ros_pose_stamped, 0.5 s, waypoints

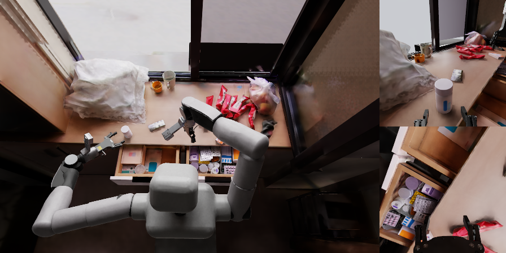R 380 -21 300, 0 0 -100, 87 50 0, 70. L 392 392 223, 68 -68 -26, -70 -71 0, 70. Camera -86 -36 1298, 46 1 -89, 2 -100 0
right_pose: {position: {x: 0.3797, y: -0.0214, z: 0.2996}, orientation: {x: 0.501, y: 0.866, z: -0.001, w: 0.001}}
right_gripper: {position: 0.0704}
left_pose: {position: {x: 0.3916, y: 0.3918, z: 0.2228}, orientation: {x: 0.735, y: -0.302, z: 0.560, w: 0.233}}
left_gripper: {position: 0.0704}

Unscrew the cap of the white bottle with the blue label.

right_pose: {position: {x: 0.3797, y: -0.0213, z: 0.2996}, orientation: {x: 0.500, y: 0.866, z: -0.001, w: 0.001}}
left_pose: {position: {x: 0.4271, y: 0.3552, z: 0.2133}, orientation: {x: 0.734, y: -0.301, z: 0.562, w: 0.234}}
